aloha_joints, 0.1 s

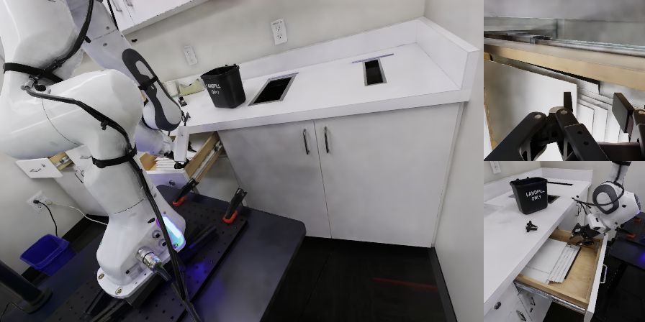R joints 42 30 0 -140 -143 146 80, 390 285 -96, 66 12 -74, -73 -14 -67, 45. Camera -150 -498 356, 62 59 -51, 52 -80 -29
[0.727, 0.527, 0.000, -2.444, -2.493, 2.557, 1.403, 0.51]

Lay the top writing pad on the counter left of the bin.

[0.728, 0.508, -0.002, -2.442, -2.512, 2.526, 1.413, 0.52]
